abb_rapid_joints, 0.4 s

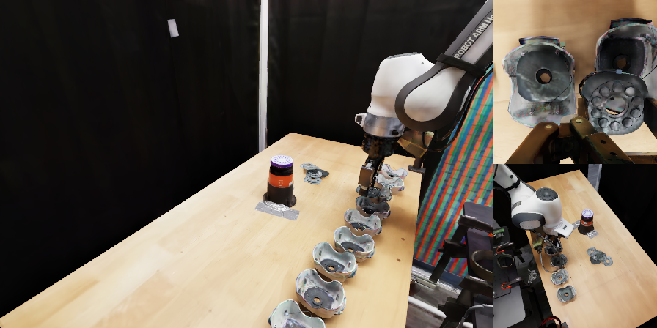R joints 10 10 -11 -148 6 158 -5, 443 -12 69, -1 0 -100, 2 100 0, 53. Camera 338 646 442, 57 -68 -46, -77 -64 0
MoveAbsJ [10.0,9.7,-10.7,-147.9,6.2,157.9,-5.4], vmax, fine, tool0;
g_MoveTo 52.5;

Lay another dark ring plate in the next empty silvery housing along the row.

MoveAbsJ [11.5,9.5,-9.1,-152.9,6.7,162.9,-3.0], vmax, fine, tool0;
g_MoveTo 39.5;
